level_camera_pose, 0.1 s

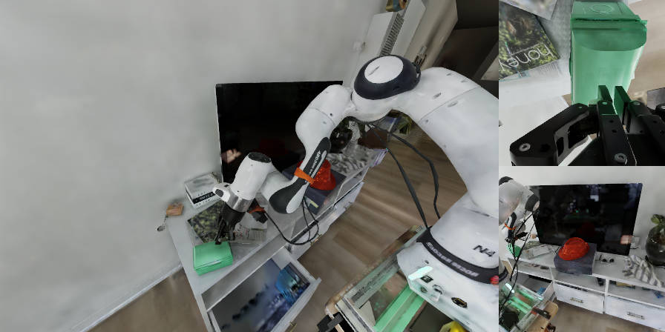R -93 531 335, -39 90 -21, 37 -6 -93, 11. Camera 1157, 2 53 85, 100 -4 0
R477633334461590479537494407011

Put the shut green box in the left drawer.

R483631337454584473532487406052
